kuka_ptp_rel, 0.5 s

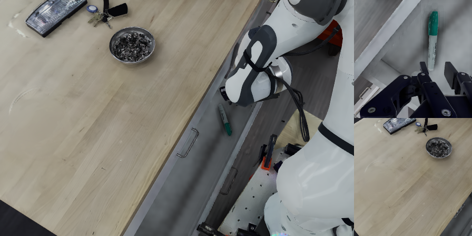R joints -50 39 3 -141 -18 180 12, 326 -288 -163, 3 3 -100, 65 76 4, 30. Camera 153 297 819, 27 -37 -89, -81 -59 0

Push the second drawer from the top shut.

PTP_REL {A1 0.29, A2 -0.09, A3 -0.05, A4 -0.21, A5 1.23, A6 0.22, A7 -1.04}
GRIP(30.1)
